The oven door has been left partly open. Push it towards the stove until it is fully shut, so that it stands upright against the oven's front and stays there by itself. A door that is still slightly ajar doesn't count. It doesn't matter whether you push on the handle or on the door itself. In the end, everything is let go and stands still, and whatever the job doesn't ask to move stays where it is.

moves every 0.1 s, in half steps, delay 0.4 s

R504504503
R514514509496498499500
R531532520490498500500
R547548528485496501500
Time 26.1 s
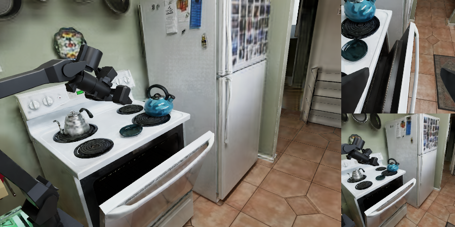C522 R451562439543562565584500445086

R563564533485496501500
R573584533483494503500
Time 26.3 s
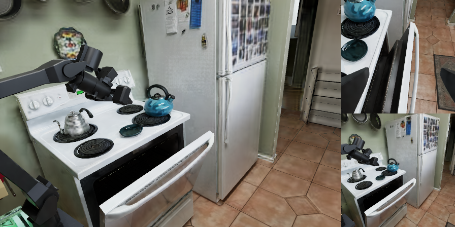C522 R453563439543563565583499445086

R582600531479494504500
R589618524478492506500
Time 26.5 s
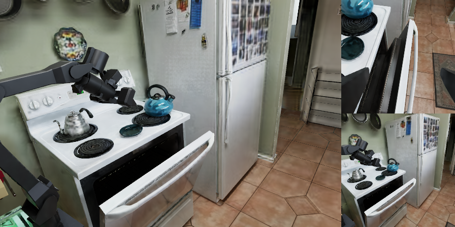C522 R457568442542566562584497446086

R594632517478490506500
R593648506480490508500
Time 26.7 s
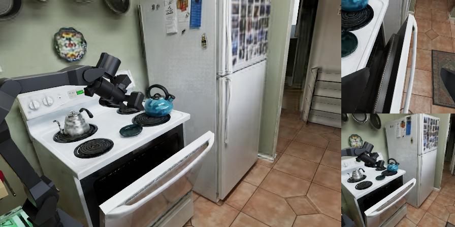C522 R464576445540570559585495448086

R587658493482490511500
R580664479484490511500
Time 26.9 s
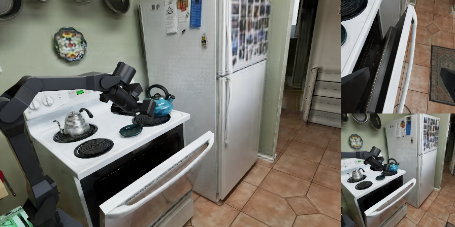C522 R473588448537576554587492450086

R569670469484488511500
R557668459485490511500
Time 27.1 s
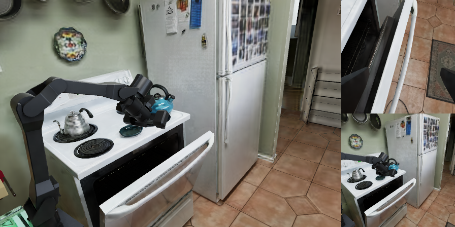C522 R482604448533581549589492455086

R542662453489490512500
R529650449491492513500
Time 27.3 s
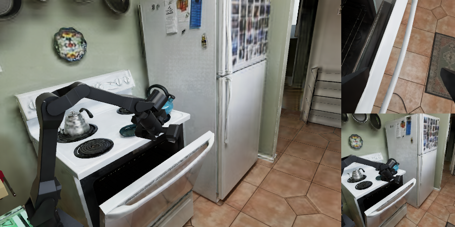C522 R490620446527585545590493458086

R518634451494492511500
R509616455496492509500
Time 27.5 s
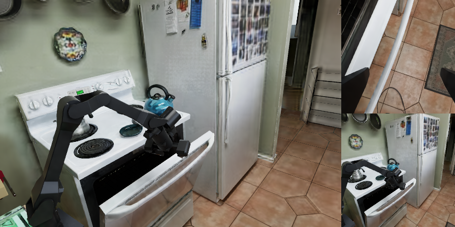C522 R495638442522588542592495462086

R504594462498494508500
R500568471499496506500
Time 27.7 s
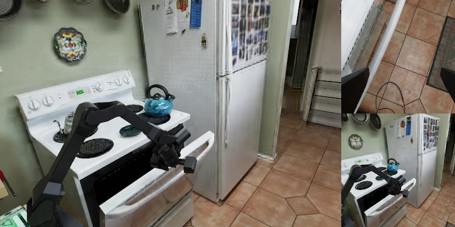C522 R498654437516590540594498465086

R499540484
R501514494
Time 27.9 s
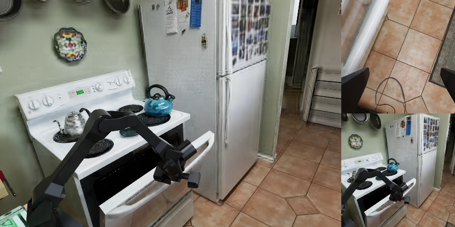C522 R499666432512591539594501467086

hold
hold
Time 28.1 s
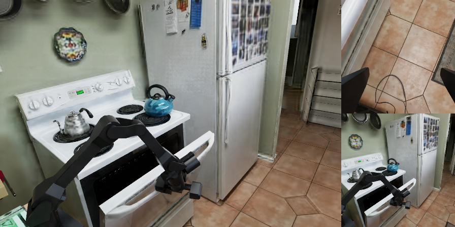C522 R499673428509592538595504469086

hold
hold
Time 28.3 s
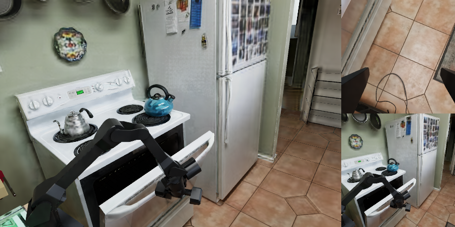C522 R498675428509592538595504469086

hold
hold
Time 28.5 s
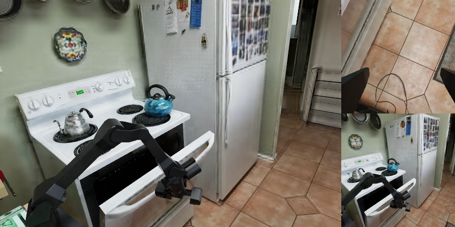C522 R499675428509592538595504469086

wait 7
R493498507
R481496514
R476494518
R476496518
R478492518
R478490516
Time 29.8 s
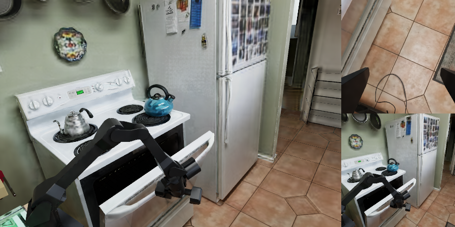C522 R497675429509592539595504469086

R478488516
R478488516
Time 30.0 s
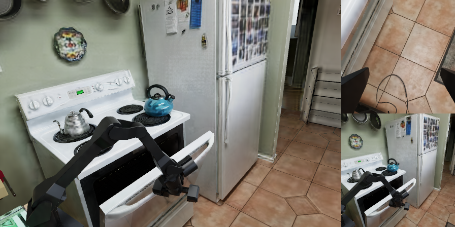C522 R495674431509592539595504470086

R480488516
R478488518
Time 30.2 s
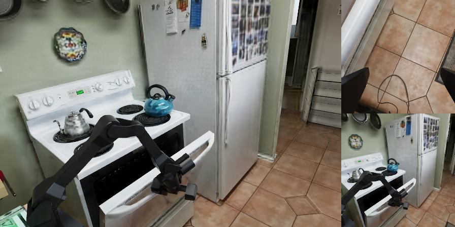C522 R493673433509592539595504469086

R478486518
R478488518
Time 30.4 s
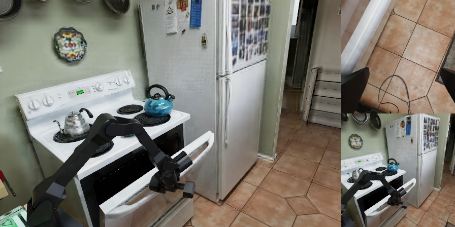C522 R491672434510592538595503469086

R480488516
R478488518
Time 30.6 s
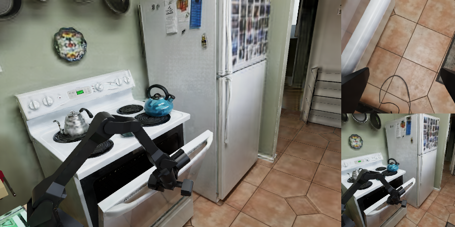C522 R489670436509592538595503469086

R478488518
R478490518
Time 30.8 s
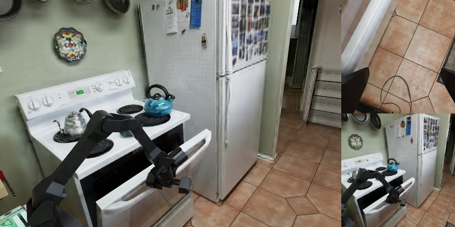C522 R487669438509592538595503469086

R478490518
R476490516
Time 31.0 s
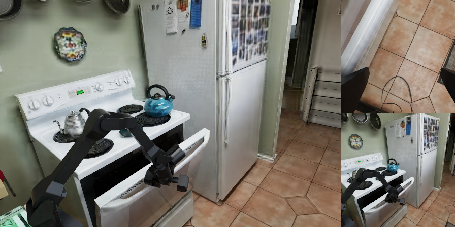C522 R486668440509592538595503469086

R478490516
R478492516
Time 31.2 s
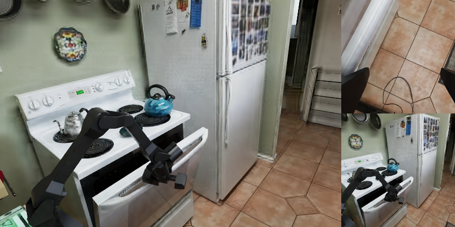C522 R484666442509592538595503469086

R478492516
R478492518
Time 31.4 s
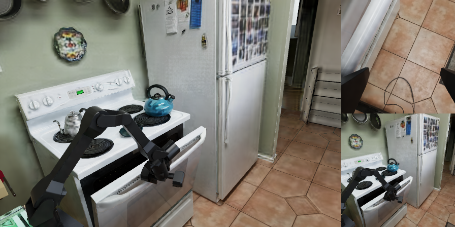C522 R481665444509592538595503469086

R480492518
R478494518
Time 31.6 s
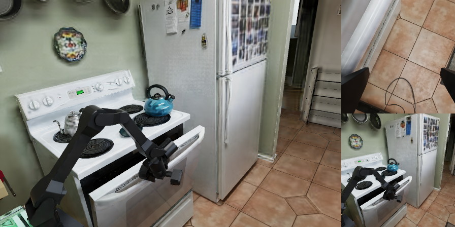C522 R479664446509592538595503469086

R476496518
R478496516
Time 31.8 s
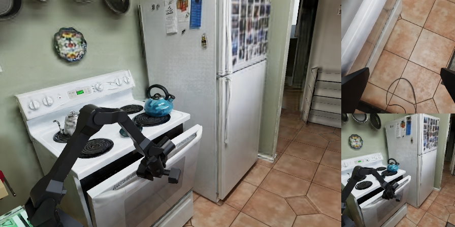C522 R477663447509592538595503469086

R478494518
R478494516
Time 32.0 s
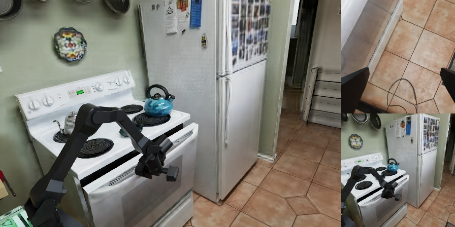C522 R475663450510592538595503469086

R478496516
R478496516
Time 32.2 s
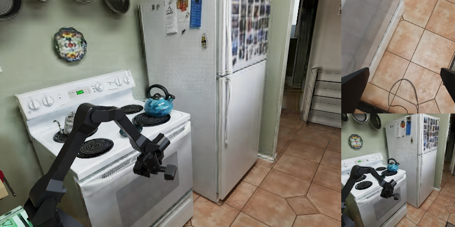C522 R473662451509592538595503469086

R480496516
R483496515
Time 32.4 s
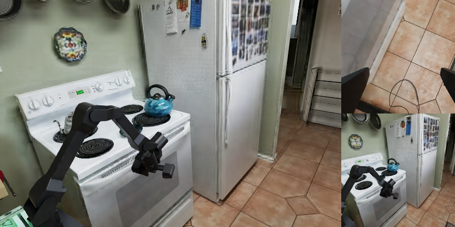C522 R471661453510592538595503469086

R485498513
R485498511
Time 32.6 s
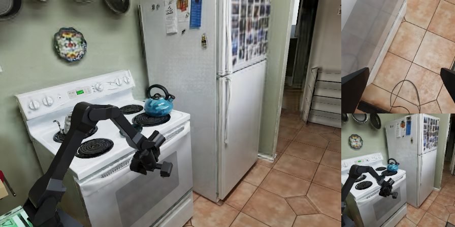C522 R469661455510592538595503469086

R488498510
R488498508
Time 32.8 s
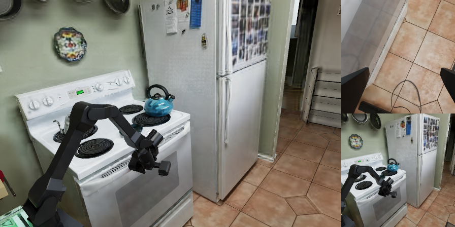C522 R467661457510592538595503469086

R493498507
R493498507
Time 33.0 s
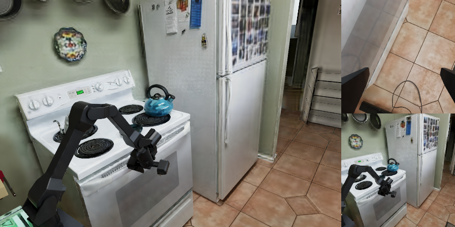C522 R466660458510592538595503470086

R493498507
R493502505
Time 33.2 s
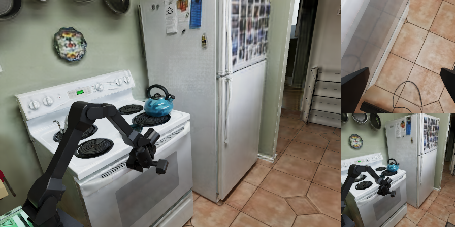C522 R465660459510592538595503469086

R493500505
R493498507
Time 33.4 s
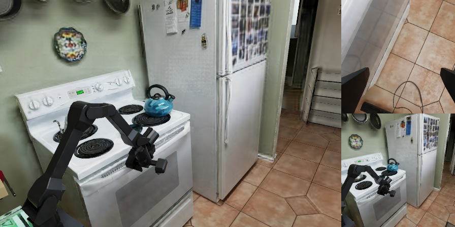C522 R464660460510592538595503469086

R493500505
R493500505
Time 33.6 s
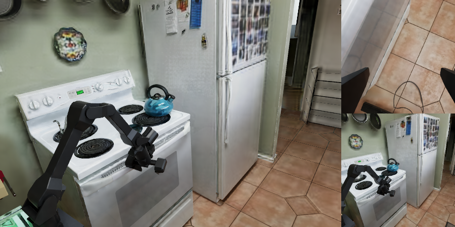C522 R463660460510592538595503469086

R493500505
R493500505
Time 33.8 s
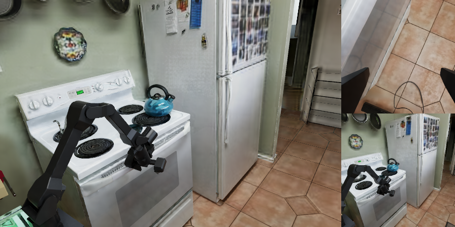C522 R463660461510592538595503469086

R493500505
R493500505
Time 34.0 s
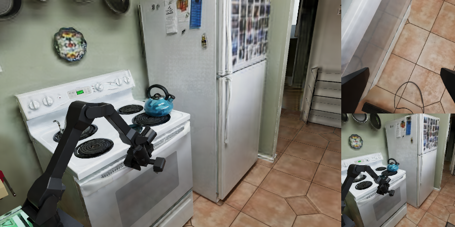C522 R462660462510592538595503470086

R493500507
R493500505
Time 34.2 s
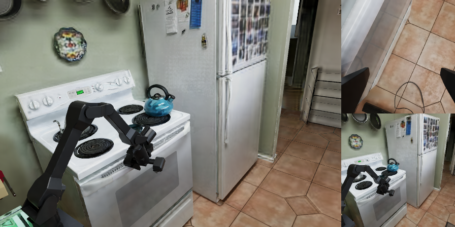C522 R461660462510592538595503469086

R497500504
hold
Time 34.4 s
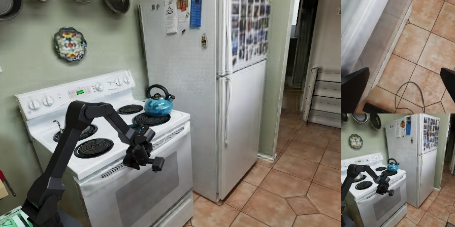C522 R461660463510592538595503469086

hold
hold
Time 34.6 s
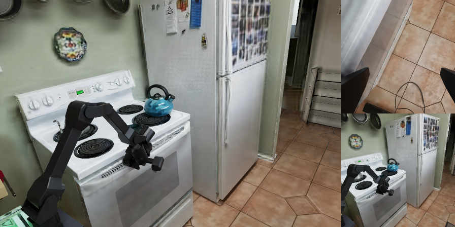C522 R460659463510592538595502469086

hold
hold
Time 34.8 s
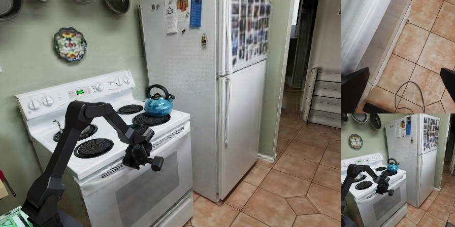C522 R460659463510592537595502469086

hold
R522468480
R545436458
R558420446
R558424444
R558424446
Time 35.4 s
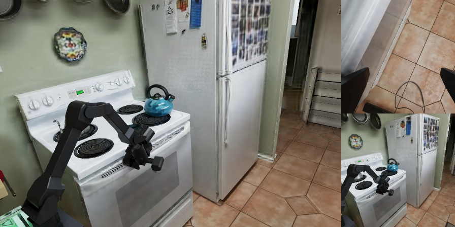C522 R461658463510592538595503469086

R558422446
R535452466
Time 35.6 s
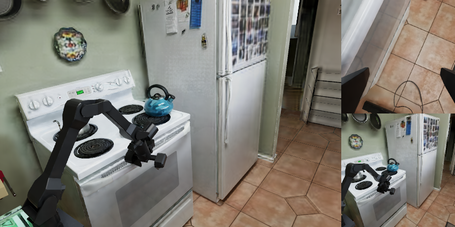C522 R467649457510592538595503469086

R511484488
R496504499
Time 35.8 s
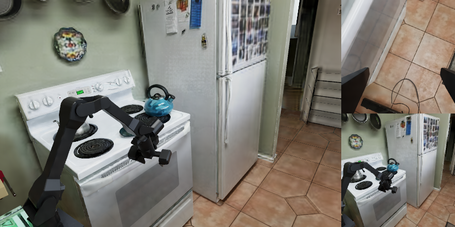C522 R473642452510592538595503469086

R498504498
hold
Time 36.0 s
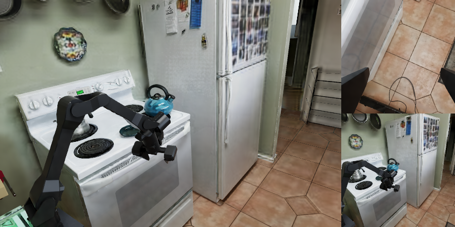C522 R478635448510592538595503469086

hold
hold
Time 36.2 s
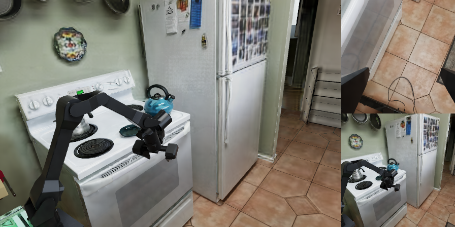C522 R477635449510592538595503470086

hold
hold
